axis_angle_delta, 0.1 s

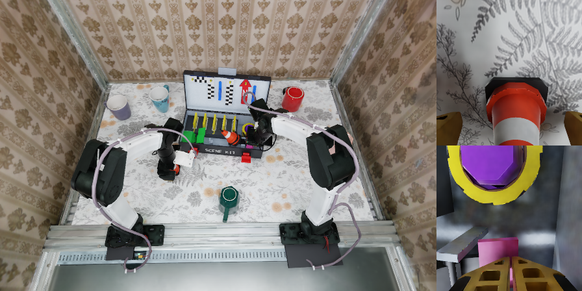R 349 -134 48, 21 16 -96, -12 -97 -19, 0. L 259 193 27, 2 -1 -100, -100 9 -2, 77. Camera -159 8 901, 51 0 -86, -1 -100 -1

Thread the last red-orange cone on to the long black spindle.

right position: 0.2 0.2 -0.4; rotation: 0.80 -0.45 0.39 0.9; gripper: 0.1
left position: -0.2 0.0 -0.9; rotation: 0.46 0.89 0.00 1.8; gripper: 7.8
